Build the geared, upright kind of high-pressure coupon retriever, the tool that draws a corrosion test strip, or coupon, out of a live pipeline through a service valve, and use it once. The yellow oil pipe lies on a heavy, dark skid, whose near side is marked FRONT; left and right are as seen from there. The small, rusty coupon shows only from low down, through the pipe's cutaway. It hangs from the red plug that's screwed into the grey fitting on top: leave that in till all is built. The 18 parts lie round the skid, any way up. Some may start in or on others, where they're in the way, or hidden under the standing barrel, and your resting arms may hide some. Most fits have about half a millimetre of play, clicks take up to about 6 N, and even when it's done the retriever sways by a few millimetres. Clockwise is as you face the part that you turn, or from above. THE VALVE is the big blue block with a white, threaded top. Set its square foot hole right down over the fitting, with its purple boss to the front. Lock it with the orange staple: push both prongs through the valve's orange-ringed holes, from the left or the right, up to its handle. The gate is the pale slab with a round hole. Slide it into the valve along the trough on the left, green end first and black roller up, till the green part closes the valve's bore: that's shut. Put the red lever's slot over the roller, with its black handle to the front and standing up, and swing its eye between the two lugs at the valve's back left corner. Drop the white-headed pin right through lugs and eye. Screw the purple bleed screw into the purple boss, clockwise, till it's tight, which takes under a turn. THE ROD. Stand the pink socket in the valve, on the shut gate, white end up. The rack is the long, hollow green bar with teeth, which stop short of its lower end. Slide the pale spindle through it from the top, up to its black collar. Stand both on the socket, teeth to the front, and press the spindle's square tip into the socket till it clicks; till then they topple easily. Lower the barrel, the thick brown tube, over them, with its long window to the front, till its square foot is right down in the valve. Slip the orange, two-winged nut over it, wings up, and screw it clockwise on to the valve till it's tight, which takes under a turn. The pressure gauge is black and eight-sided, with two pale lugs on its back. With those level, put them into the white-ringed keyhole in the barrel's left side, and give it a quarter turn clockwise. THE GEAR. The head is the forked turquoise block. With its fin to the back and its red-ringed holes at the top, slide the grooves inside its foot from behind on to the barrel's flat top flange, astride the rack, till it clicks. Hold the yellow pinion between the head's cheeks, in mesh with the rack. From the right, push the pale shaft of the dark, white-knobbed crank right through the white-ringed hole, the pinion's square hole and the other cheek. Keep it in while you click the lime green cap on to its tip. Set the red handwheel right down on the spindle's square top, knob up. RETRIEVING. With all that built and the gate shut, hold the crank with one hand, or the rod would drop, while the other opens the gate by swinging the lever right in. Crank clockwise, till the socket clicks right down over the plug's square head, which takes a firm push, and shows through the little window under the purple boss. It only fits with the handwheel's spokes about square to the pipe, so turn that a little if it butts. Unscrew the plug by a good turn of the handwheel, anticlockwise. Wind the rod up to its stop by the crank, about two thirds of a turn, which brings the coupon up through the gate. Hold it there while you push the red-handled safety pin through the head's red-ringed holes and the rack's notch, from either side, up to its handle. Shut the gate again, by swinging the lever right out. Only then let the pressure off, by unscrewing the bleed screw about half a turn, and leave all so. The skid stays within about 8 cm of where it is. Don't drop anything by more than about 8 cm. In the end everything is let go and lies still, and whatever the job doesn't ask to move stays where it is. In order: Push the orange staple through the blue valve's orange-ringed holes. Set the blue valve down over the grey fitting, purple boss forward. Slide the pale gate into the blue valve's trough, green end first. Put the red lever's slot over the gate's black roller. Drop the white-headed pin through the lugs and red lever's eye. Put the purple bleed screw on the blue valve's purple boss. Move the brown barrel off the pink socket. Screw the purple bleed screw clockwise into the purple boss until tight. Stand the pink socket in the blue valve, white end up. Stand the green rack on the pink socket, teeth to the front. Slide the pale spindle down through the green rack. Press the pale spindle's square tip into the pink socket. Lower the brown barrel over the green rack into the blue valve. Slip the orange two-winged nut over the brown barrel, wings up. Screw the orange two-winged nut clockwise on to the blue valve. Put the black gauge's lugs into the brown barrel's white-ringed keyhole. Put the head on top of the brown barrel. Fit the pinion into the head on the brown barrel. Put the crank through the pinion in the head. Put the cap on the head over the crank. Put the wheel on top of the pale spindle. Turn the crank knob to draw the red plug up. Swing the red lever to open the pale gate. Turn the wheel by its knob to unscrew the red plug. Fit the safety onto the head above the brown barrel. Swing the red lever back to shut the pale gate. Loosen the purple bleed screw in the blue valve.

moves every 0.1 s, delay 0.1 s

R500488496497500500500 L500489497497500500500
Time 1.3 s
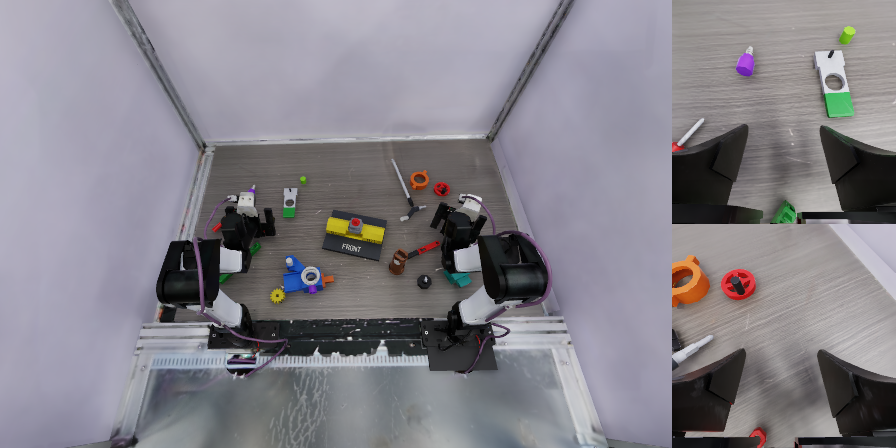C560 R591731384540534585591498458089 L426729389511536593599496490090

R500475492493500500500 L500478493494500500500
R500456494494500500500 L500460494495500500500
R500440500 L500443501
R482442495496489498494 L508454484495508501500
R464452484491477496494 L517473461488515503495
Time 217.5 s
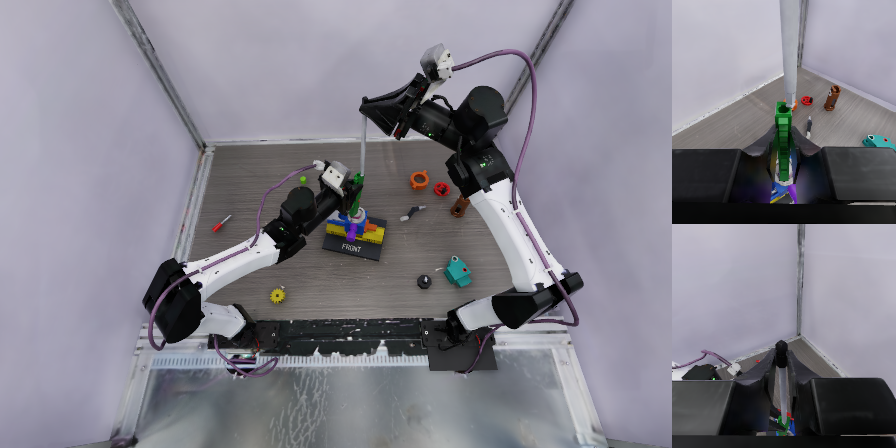C560 R506605376414476545546503589014 L508665376571498571571500429016

R494491490507495501490
R494491491506495501490
R496491493505496501490
R498493496504498501490
R500495498
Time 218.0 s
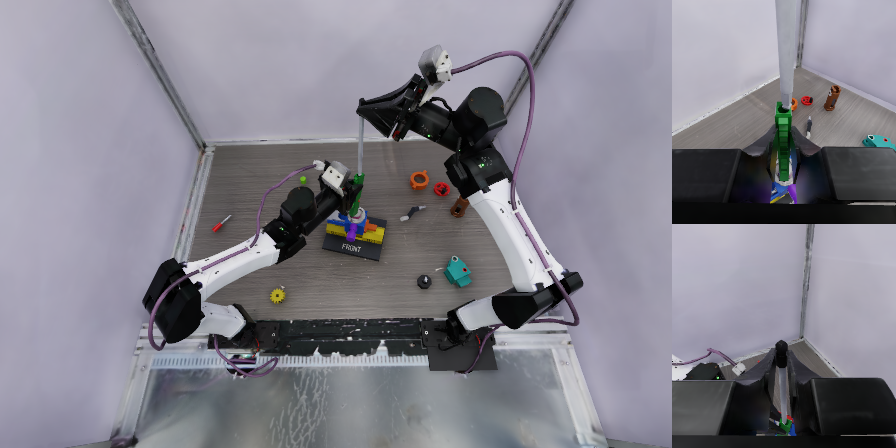C560 R504604374412474540542499591014 L508665376571498571571500429016

R500496500
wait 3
R500501501
R500502502499500501490
R500504502
R500506502
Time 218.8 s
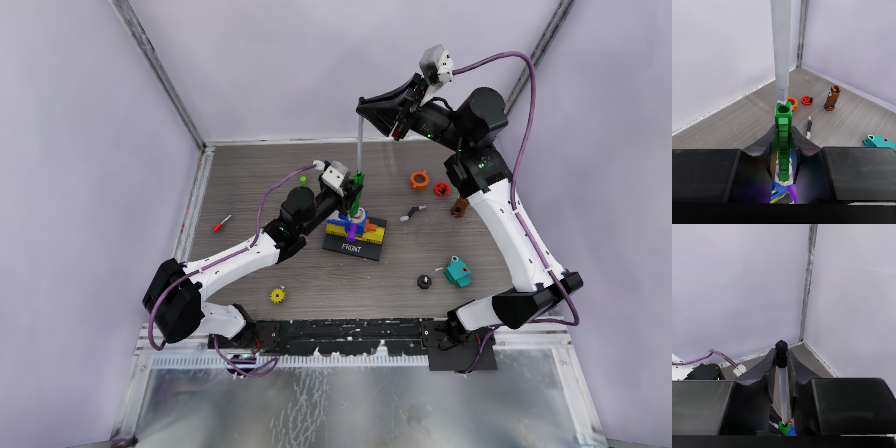C560 R504603374412472539541497591014 L508665376571498571571500429016

R500510502
R500512502
R501511500
R502510498
R502512498
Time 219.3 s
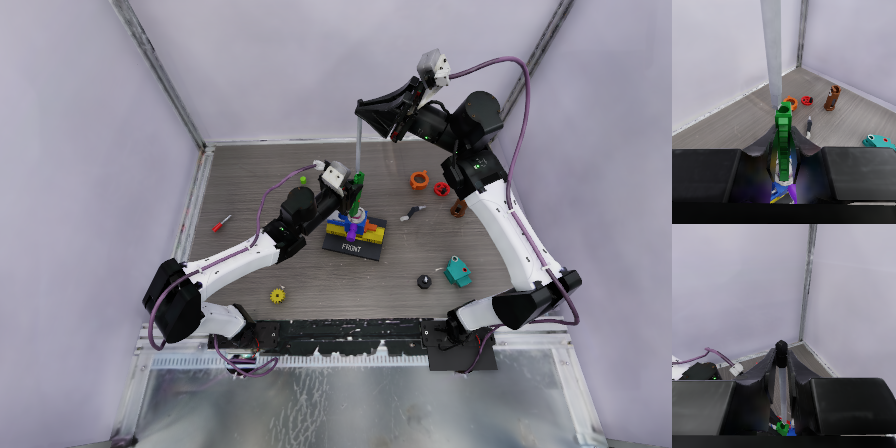C560 R504605374412472538541496591014 L508665376571498571571500429016

R502515500
R501515502496501500490
R500518503495500499490
R499521505494501499490
R499522506493500498490
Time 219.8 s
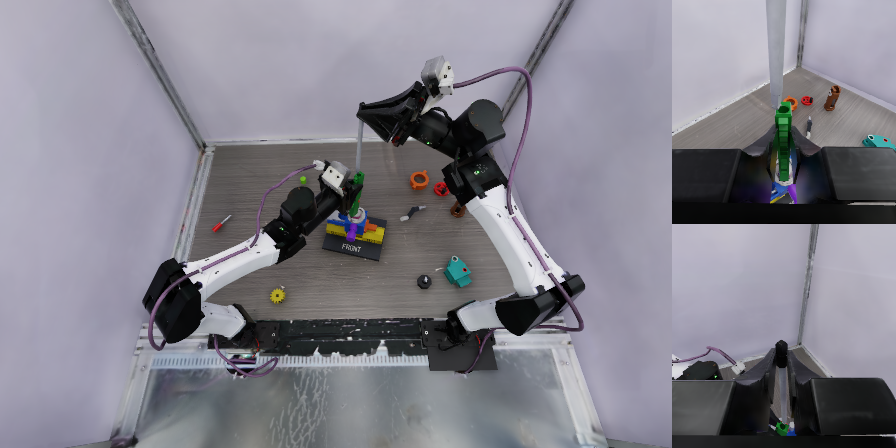C560 R505605373413469537541494591014 L508665376570498571571500429016

R498522507492500498490
R498522508491500498490
R498522508491500498490
R498522508491501497490
R498522508491501497490
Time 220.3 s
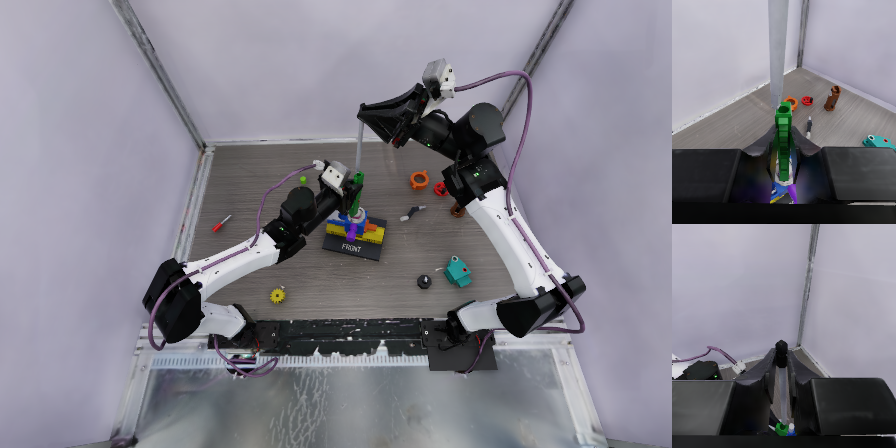C560 R505605372413467537541493591014 L508665376570498571571499430016

R498522508491501497490
R498522508491501497490
R497521508491500497490
R497521508491500497490
R496519508492500497490
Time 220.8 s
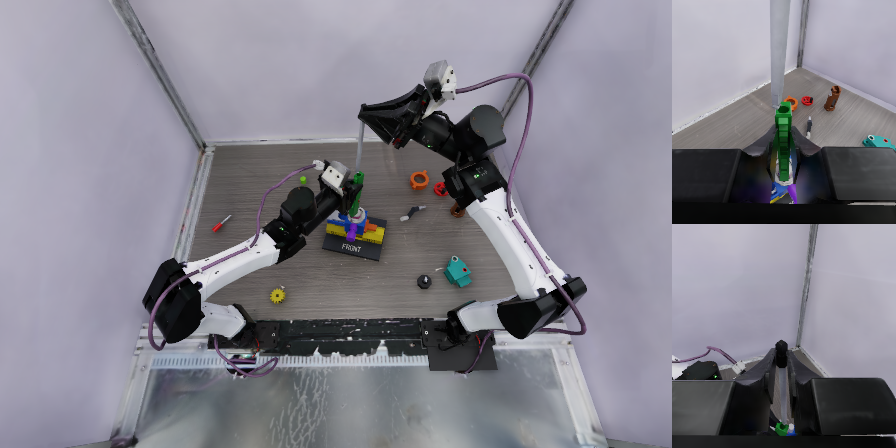C560 R505605372414467537542493590014 L508665376570498571571499430016

R496519508492500497490
R496519507493499497490
R496518507493499496490
R496518506493499496490
R495518506493498496490
